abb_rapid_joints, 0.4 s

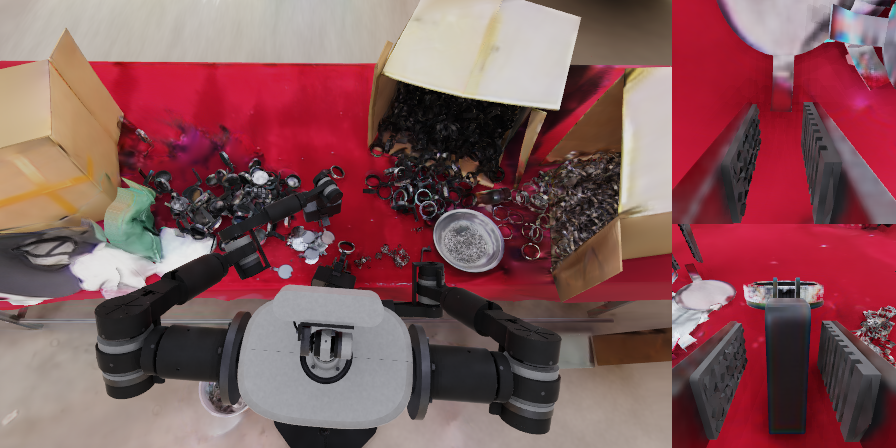R joints -57 106 -5 -75 -27 103 102, 415 -18 44, 87 -19 -45, -22 -97 -3, 36. L joints -135 -108 150 -42 -32 83 104, 592 65 27, -3 -1 -100, -40 92 0, 21. Camera -92 -10 1299, 47 1 -88, 7 -100 2
T_ROB_R: MoveAbsJ [-56.9,105.7,-5.4,-74.6,-27.0,103.3,101.8], vmax, fine, tool0;
T_ROB_R: g_MoveTo 36.3;
T_ROB_L: MoveAbsJ [-134.8,-108.3,149.5,-41.8,-31.5,82.9,104.5], vmax, fine, tool0;
T_ROB_L: g_MoveTo 21.1;

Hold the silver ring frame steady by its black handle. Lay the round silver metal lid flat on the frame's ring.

T_ROB_R: MoveAbsJ [-58.5,105.0,-3.4,-74.7,-29.4,102.1,100.3], vmax, fine, tool0;
T_ROB_L: MoveAbsJ [-134.8,-108.6,149.5,-41.0,-31.5,82.3,104.7], vmax, fine, tool0;
T_ROB_L: g_MoveTo 20.0;
